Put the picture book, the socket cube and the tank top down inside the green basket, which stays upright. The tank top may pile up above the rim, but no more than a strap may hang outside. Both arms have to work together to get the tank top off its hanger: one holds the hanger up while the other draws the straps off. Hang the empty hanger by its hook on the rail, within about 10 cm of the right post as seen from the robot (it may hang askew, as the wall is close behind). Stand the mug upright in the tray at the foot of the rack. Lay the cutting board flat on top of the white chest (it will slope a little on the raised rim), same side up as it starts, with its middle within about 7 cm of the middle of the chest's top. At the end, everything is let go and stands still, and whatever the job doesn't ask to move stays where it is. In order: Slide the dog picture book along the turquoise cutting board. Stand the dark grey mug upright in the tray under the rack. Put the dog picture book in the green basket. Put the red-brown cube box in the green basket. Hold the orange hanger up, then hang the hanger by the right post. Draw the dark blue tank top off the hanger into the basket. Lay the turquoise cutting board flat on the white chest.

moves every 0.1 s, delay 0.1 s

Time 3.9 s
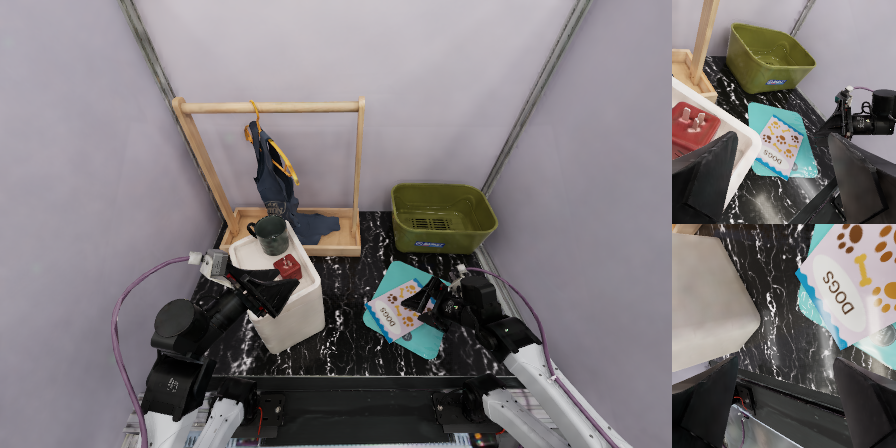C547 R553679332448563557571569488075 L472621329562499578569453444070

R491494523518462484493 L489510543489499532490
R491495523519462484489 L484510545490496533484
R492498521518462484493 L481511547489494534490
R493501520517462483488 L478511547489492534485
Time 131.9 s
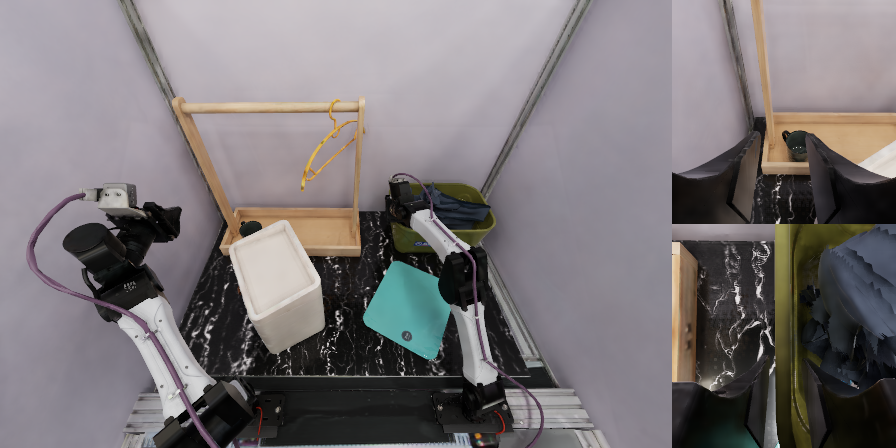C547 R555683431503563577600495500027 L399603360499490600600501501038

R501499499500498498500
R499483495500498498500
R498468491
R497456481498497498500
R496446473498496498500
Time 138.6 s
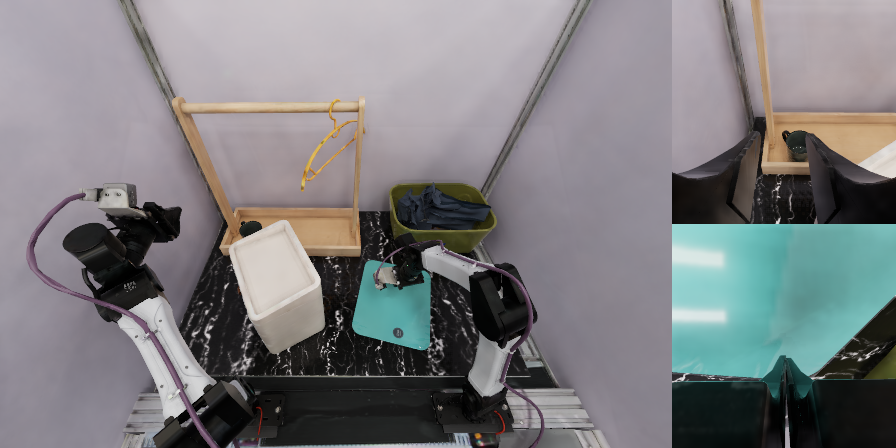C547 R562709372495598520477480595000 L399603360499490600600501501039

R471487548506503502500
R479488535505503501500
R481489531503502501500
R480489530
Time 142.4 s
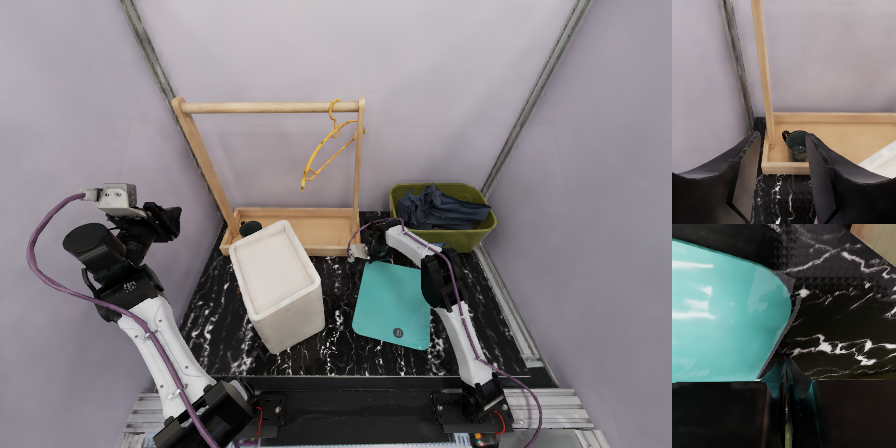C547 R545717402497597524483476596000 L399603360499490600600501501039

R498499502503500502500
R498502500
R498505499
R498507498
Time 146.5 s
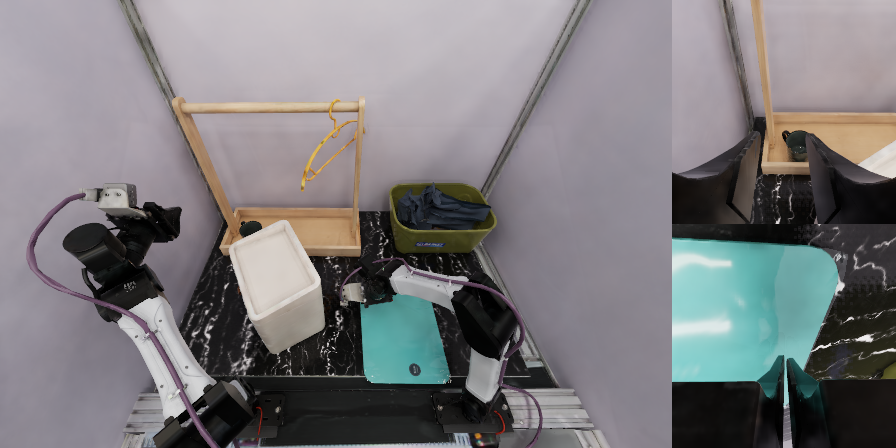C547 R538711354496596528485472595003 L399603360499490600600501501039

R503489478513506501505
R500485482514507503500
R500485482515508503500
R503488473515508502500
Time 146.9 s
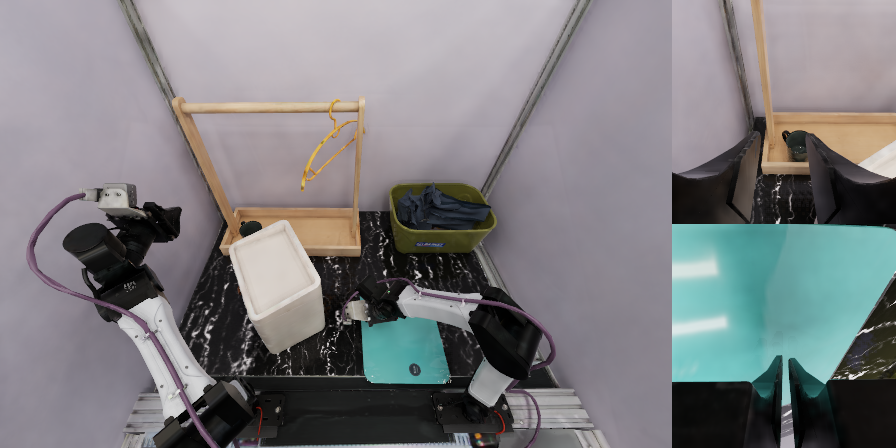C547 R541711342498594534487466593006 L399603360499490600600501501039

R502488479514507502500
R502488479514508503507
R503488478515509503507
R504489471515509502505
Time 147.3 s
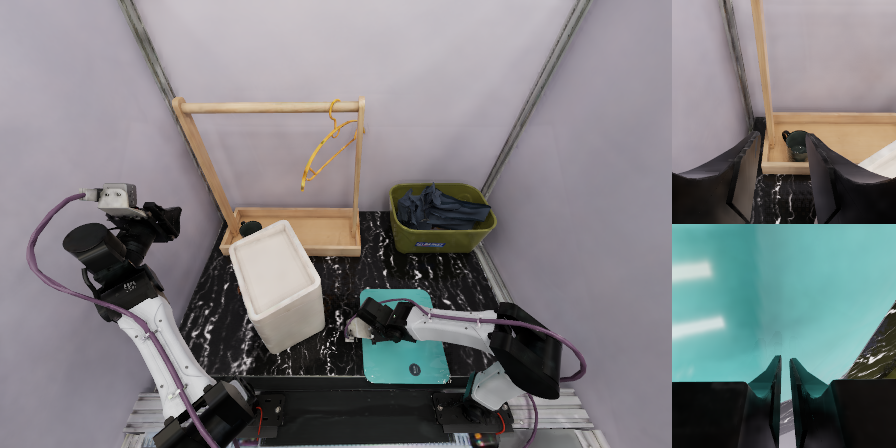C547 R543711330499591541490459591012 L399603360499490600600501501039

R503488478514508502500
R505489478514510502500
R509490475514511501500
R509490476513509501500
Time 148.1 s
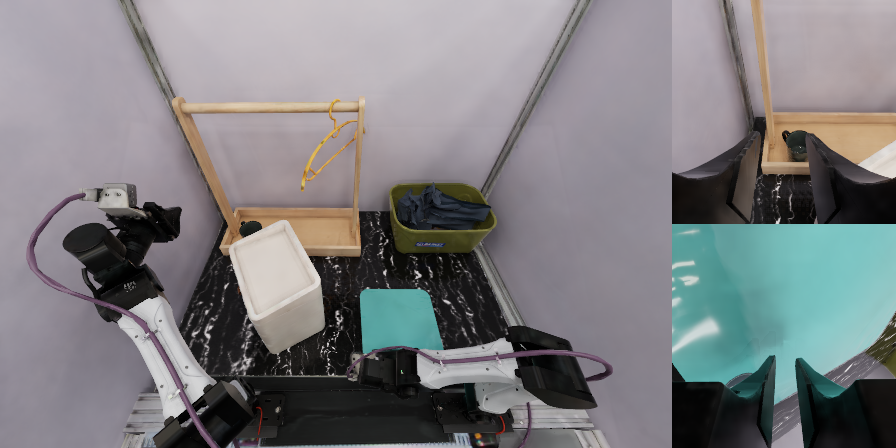C547 R544710307499584555496446584017 L399603360499490600600501501039

R513490479513510500500
R510491484512508499500
R509491483512507499505
R507489487512508500505
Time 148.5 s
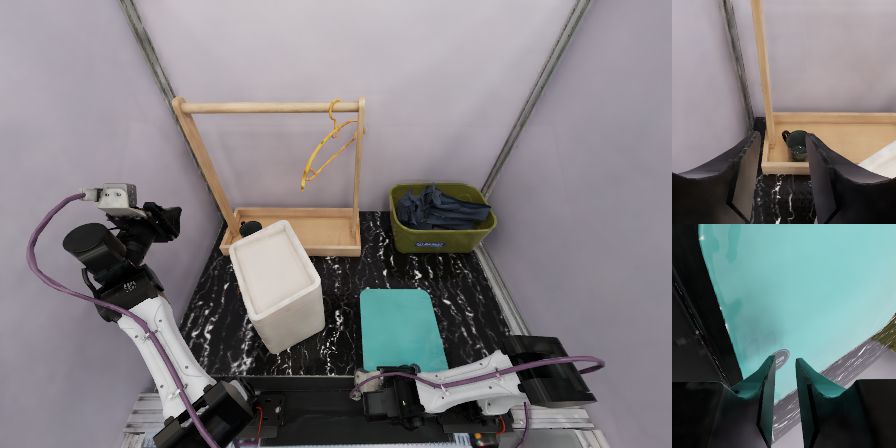C547 R548711299503581558501442581018 L399603360499490600600501501039

R504488486512507501500
R499487486511505502500
R497486492510505503500
R496486495510504502500
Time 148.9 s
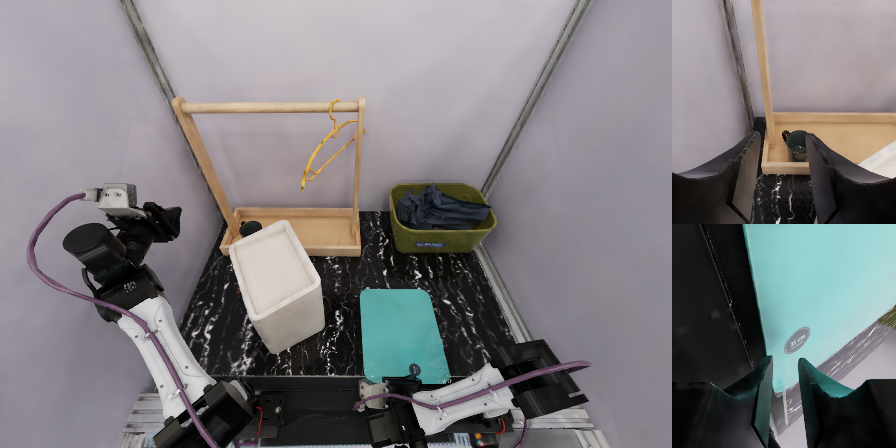C547 R550712293506578562504438578021 L399603360499490600600501501039

R496487497509503502500
R495487497509502501500
R494487497509501501500
R494487497508501501500
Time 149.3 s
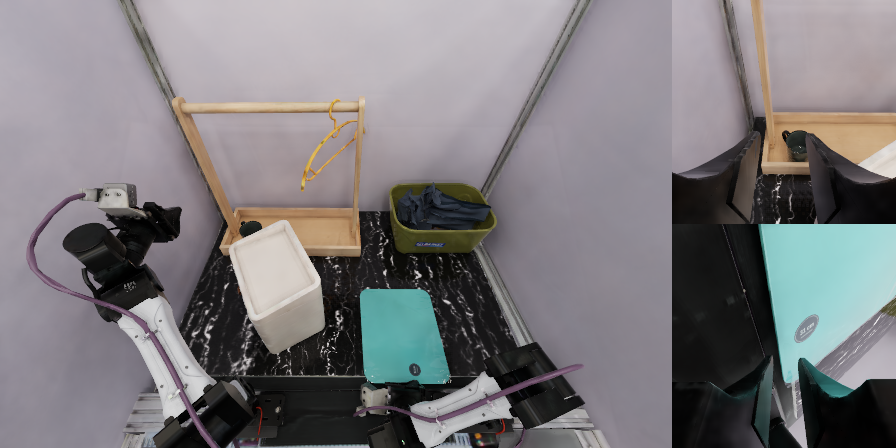C547 R551711290508576564507435576021 L399603360499490600600501501039

R494487497508500501500
R494487500507500501500
R493488502507499501500
R493488504506499500500
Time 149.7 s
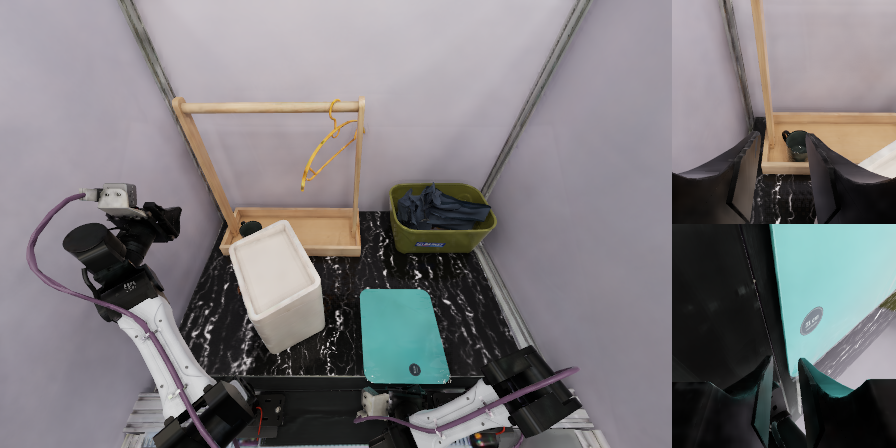C547 R552711288508575566508434575021 L399603360499490600600501501039

R492488504506499500500
R492488505506498500500
R492489505506498500500
R493490505505498500500
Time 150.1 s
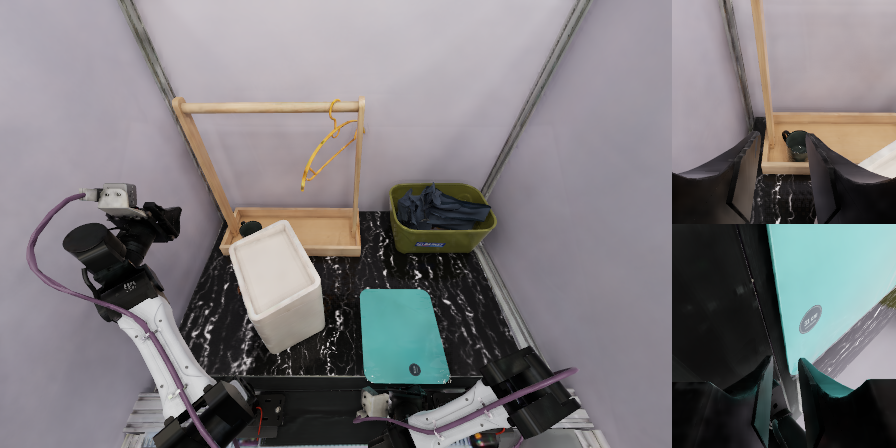C547 R551710288508574567509433574021 L399603360499490600600501501039

R497493504504498500500
R499496503
R500498502
hold
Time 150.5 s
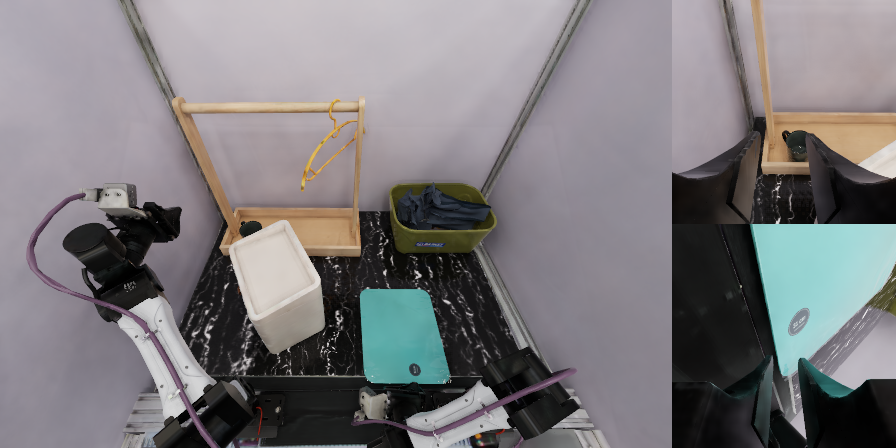C547 R550708289507571570507430571021 L399603360499490600600501501039

hold
hold
hold
R497511502499496500500
R494521505499491500500
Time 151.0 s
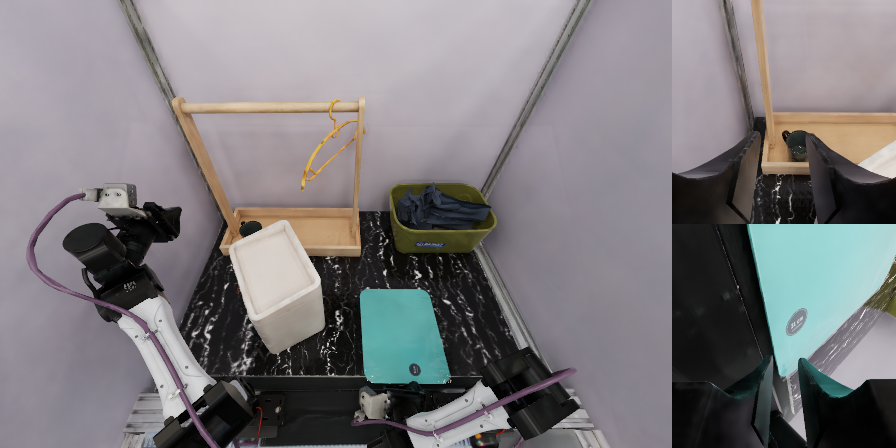C547 R550708289507571570507430571021 L399603360499490600600501501039

R494526510499491500500
R496527513500493499500
R495521514500496500500
R495517515
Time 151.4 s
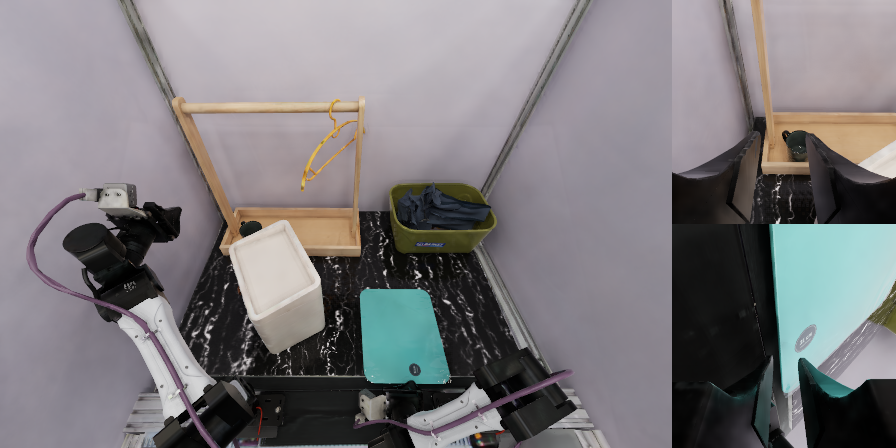C547 R549714291502571570502430571021 L399603360499490600600501501039

R497513515
R499511516
R500510514
R500510513
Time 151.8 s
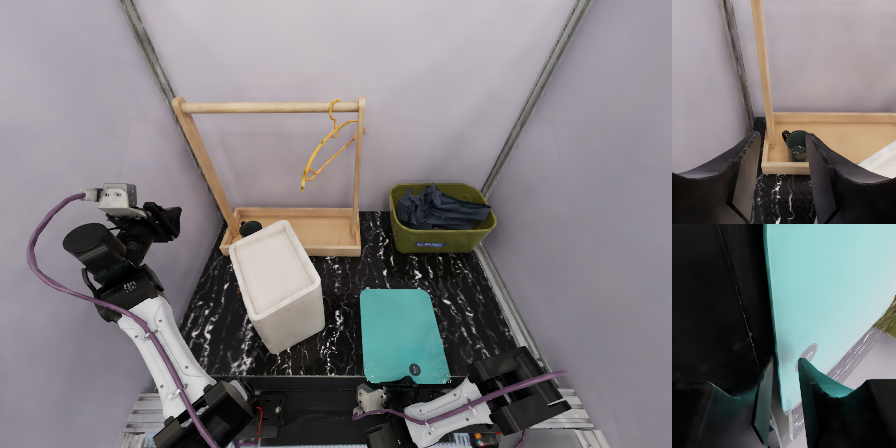C547 R548717295502571570502430571021 L399603360499490600600501501039

R499508509
R500506507
R500505505500498500478
R502504504500499500478
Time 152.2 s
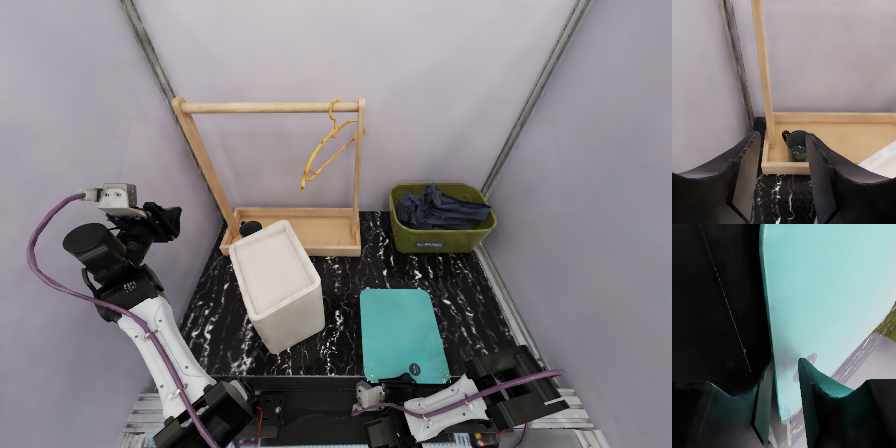C547 R547718297501571570501430571018 L399603360499490600600501501039

R502504504500500500482
R502505502499500500482
R502504501498500500483
R501495499500500500490
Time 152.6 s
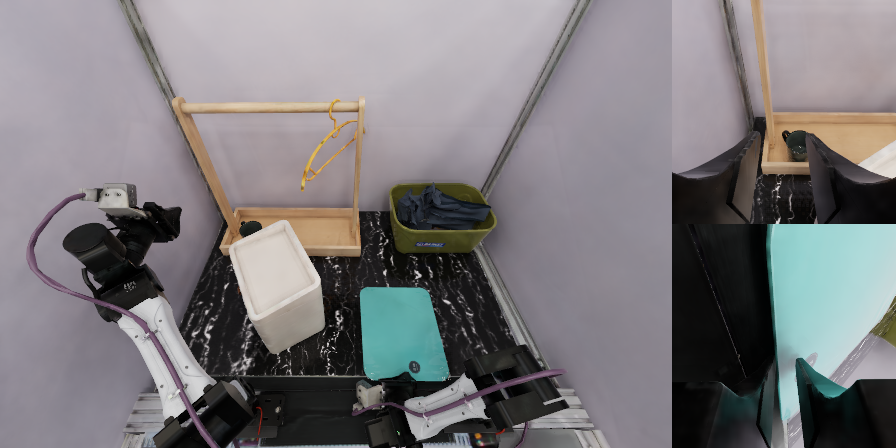C547 R548718298500570571501429570017 L399603360499490600600501501039

R501485498502500500490
R501472499507500500490
R501459500511501500490
R499446504515501500490
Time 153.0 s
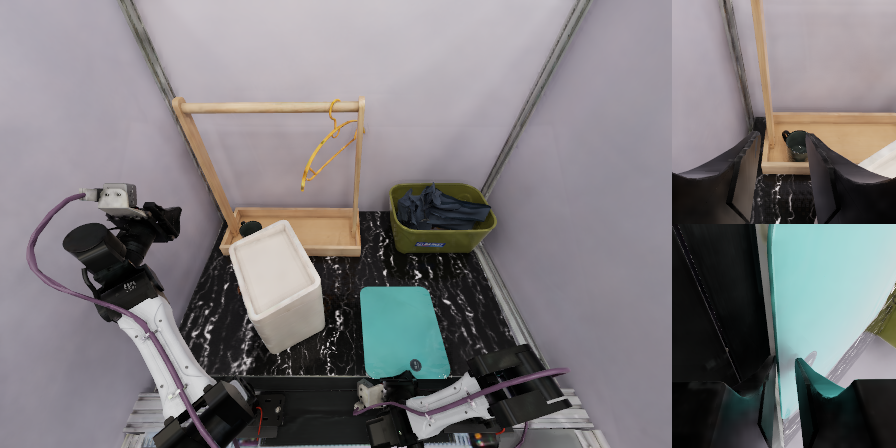C547 R549714298501568573500427568015 L399603360499490600600501501039

R499437508517501500485
R501429515518500500487
R503423521518500499489
R505421526516499499491
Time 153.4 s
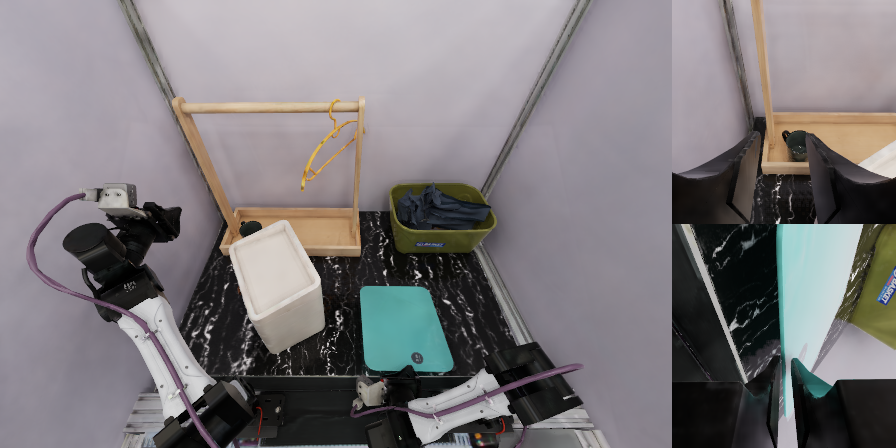C547 R547698300501559581501419559008 L399603360499490600600501501039

R505420529514500499492
R500420532513498498493
R495420532512495496494
R487420532513491496495
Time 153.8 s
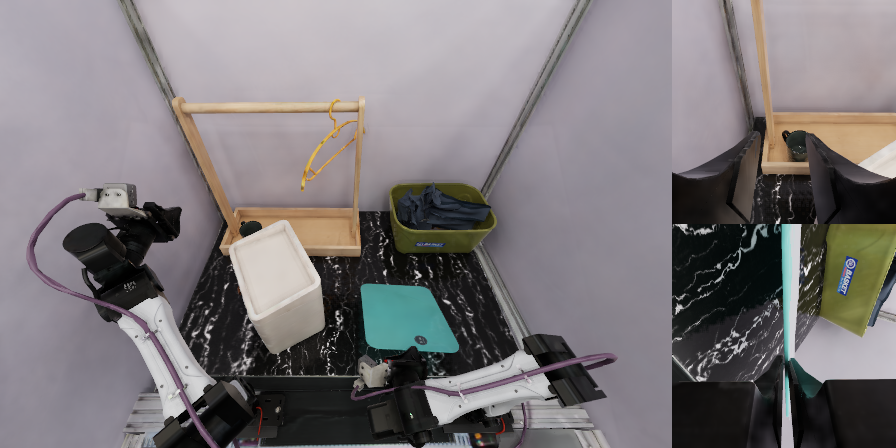C547 R547678309501552585505415552004 L399603360499490600600501501039

R481420532515488496500
R479420532518486496500
R478420532521486497496
R483425528523487498496
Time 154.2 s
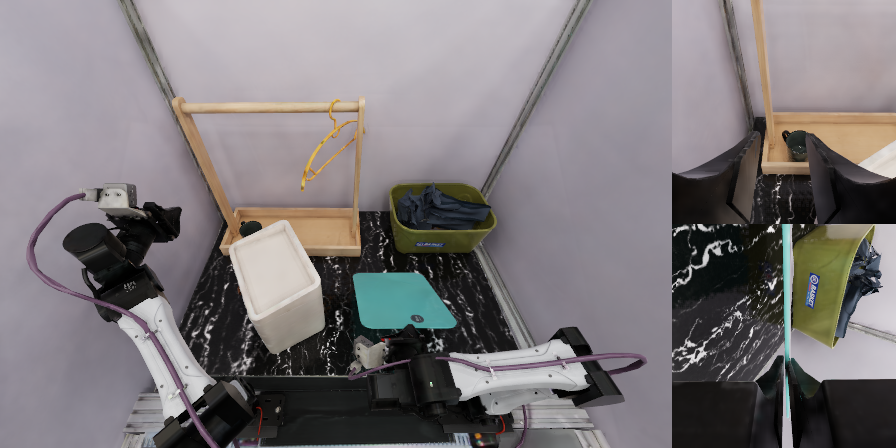C547 R542663316492549587499413549004 L399603360499490600600501501039

R486427524524488500496
R492431519525489503496
R497435516525490505496
R503442513525491505496
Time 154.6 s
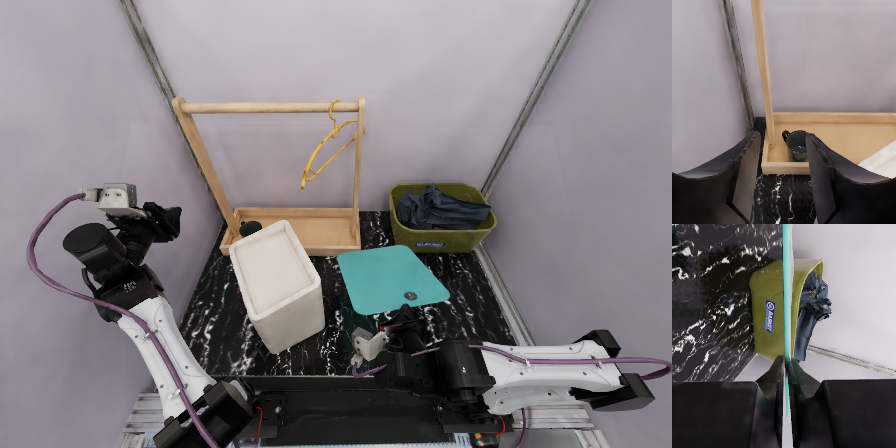C547 R539649321477536590493407536004 L399603360499490600600501501039

R505443511524492506496
R506441509524492509496
R507438508524491511496
R508436507524488513496
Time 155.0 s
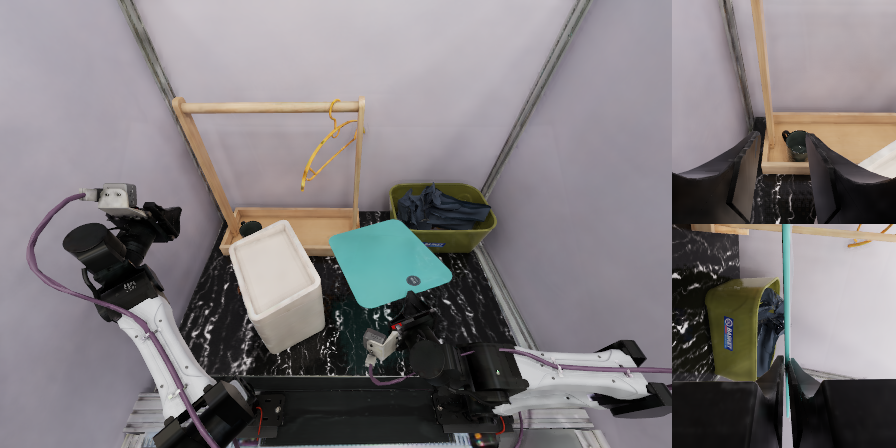C547 R541639324466518592491402516004 L399603360499490600600501501039

R507434506524485514496
R501445503518486513496
R494457499513489511496
R489468496508491510496
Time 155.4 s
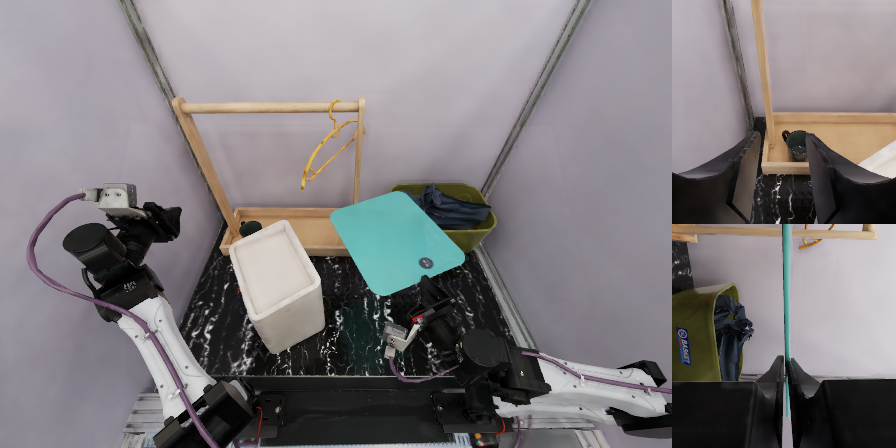C547 R547627327460501592497400499004 L399603360499490600600501501039

R487478496505492508496
R489481496504493508496
R492481497503494509496
R494482497503495510496
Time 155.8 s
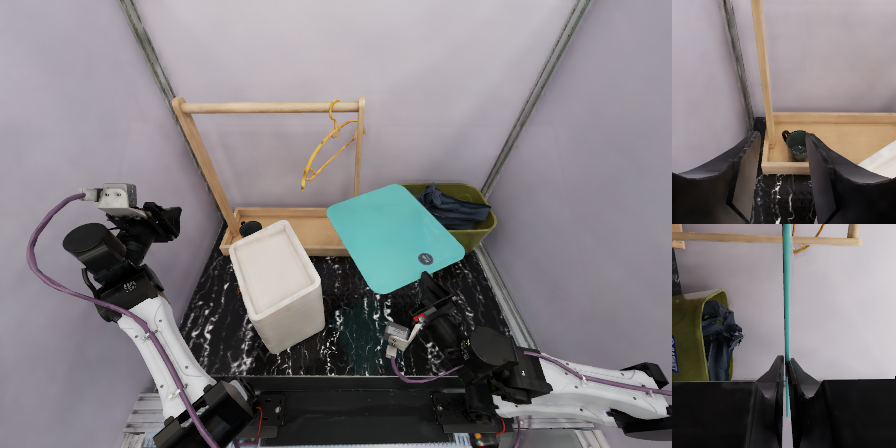C547 R545626327456499590496400497004 L399603360499490600600501501039

R496484498502497509496
R499486498502499508496
R500490499501500506496
R501493499500500504496
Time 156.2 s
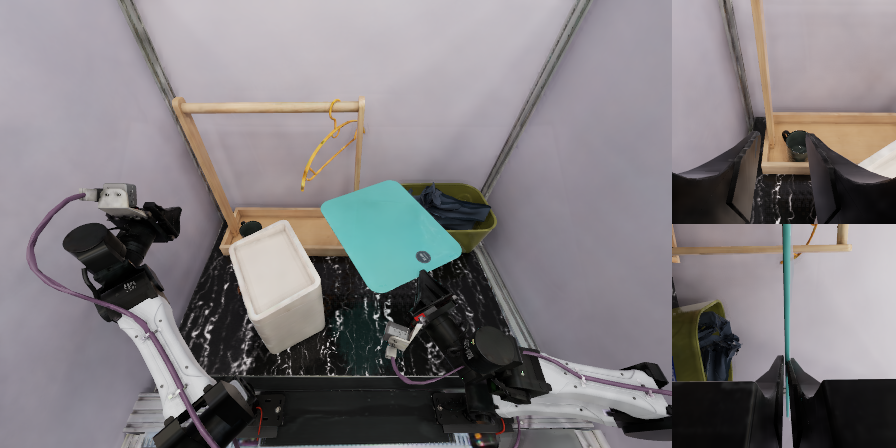C547 R544623326454495589502400495004 L399603360499490600600501501039

R501495499
R501497499
R501497499
R502497500
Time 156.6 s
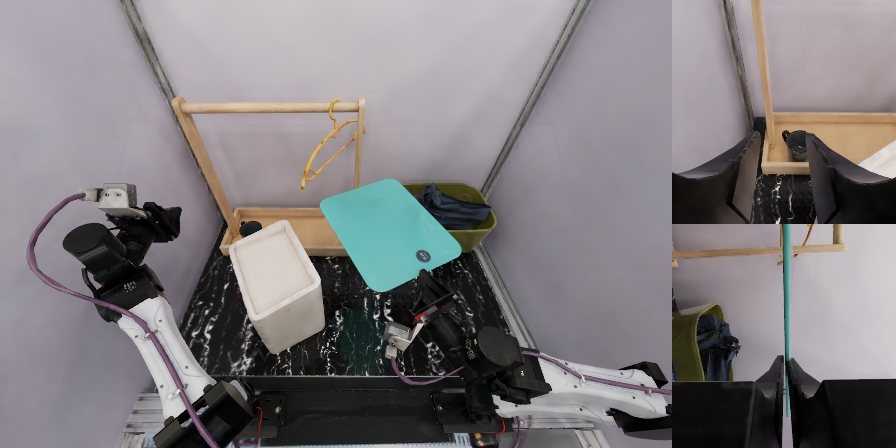C547 R544622326453494588503400495004 L399603360499490600600501501039

R502498500
hold
R501502501
R501503501
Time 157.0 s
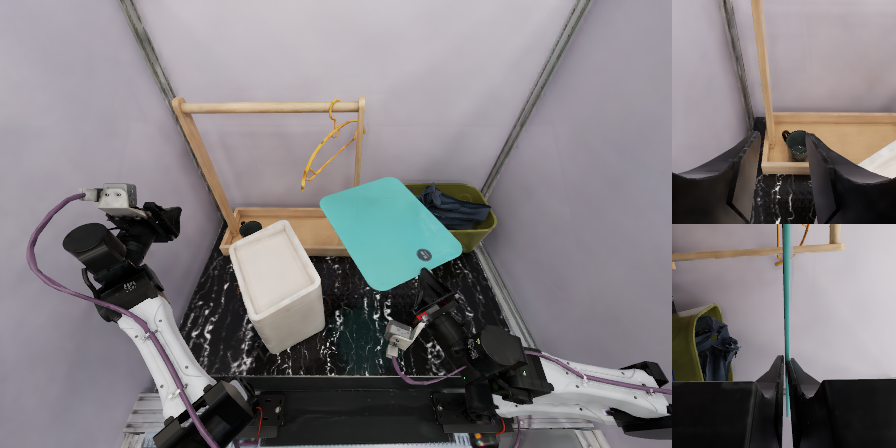C547 R544621326453493588504400495004 L399603360499490600600501501039

R500503501
R500502500
R501502500
R501501500
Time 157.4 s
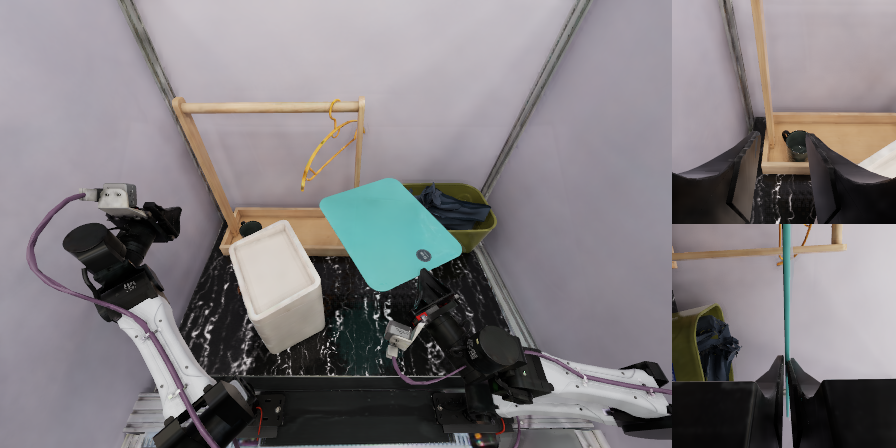C547 R544622326453494588503400495004 L399603360499490600600501501039

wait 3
R487501494502493498496
R474503487503486496496
R461503481503481495496
R451504478504478494496
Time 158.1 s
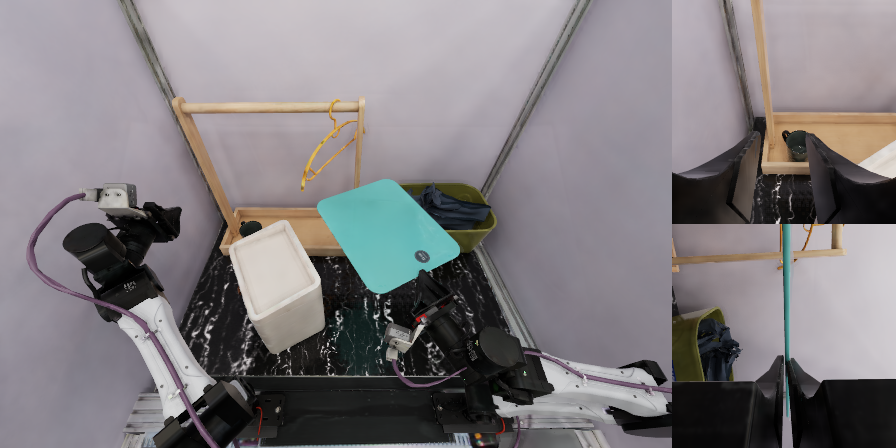C547 R541622324448494585503400495004 L399603360499490600600501501039

R457504482504482495496
R456501483504485496496
R457497483504488499496
R458493483504489501496
